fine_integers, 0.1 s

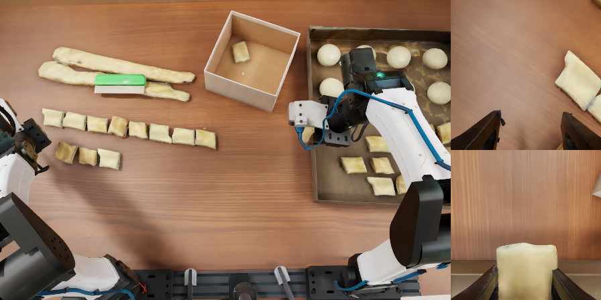R 318 -167 115, 1 36 -93, 100 -4 -1, 37. L 336 491 81, 50 36 -78, 58 -81 0, 45. Camera 38 27 919, 29 0 -96, -2 -100 -1
31768,-16745,11479,-20658,-19794,-3726,3652,33645,49053,8127,-26594,-8542,-9240,4470

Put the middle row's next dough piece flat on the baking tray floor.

32989,-19340,10544,-20009,-20158,-3929,3524,33648,49042,8135,-26605,-8541,-9229,4516
